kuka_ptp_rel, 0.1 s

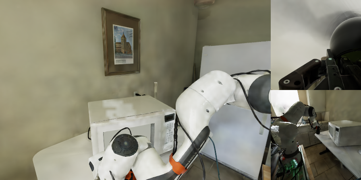R joints 36 52 10 -81 -44 149 31, 594 545 93, 42 8 -91, -63 74 -23, 8. Camera 221 721 624, 67 -71 -23, -73 -68 -1

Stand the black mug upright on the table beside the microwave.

PTP_REL {A1 -0.01, A2 0.02, A3 0.06, A4 0.06, A5 0.01, A6 -0.08, A7 0.00}
GRIP(0.0)
